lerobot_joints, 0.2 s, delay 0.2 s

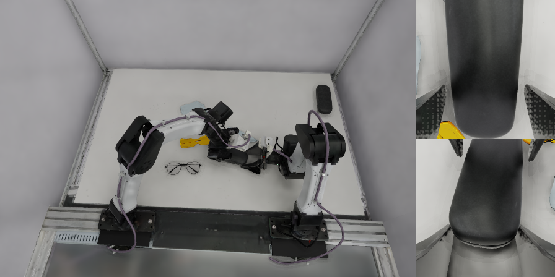R joints 5 119 23 67 -78 -28, 264 -123 17, 12 99 -12, 99 -12 0, 60. L joints -45 119 85 -36 26 55, 284 -36 38, -11 -50 -86, -97 25 -3, 77. Camera -182 -12 960, 49 4 -87, 5 -100 -2
{"right_j1.pos": 4.9, "right_j2.pos": 119.1, "right_j3.pos": 22.9, "right_j4.pos": 66.6, "right_j5.pos": -77.5, "right_j6.pos": -28.5, "right_grip.pos": 66, "left_j1.pos": -44.7, "left_j2.pos": 118.8, "left_j3.pos": 85.2, "left_j4.pos": -36.4, "left_j5.pos": 25.9, "left_j6.pos": 55.1, "left_grip.pos": 85}

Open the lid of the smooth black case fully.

{"right_j1.pos": 4.9, "right_j2.pos": 119.1, "right_j3.pos": 22.9, "right_j4.pos": 66.6, "right_j5.pos": -77.5, "right_j6.pos": -28.5, "right_grip.pos": 60, "left_j1.pos": -44.7, "left_j2.pos": 118.8, "left_j3.pos": 85.2, "left_j4.pos": -36.4, "left_j5.pos": 25.6, "left_j6.pos": 55.1, "left_grip.pos": 40}
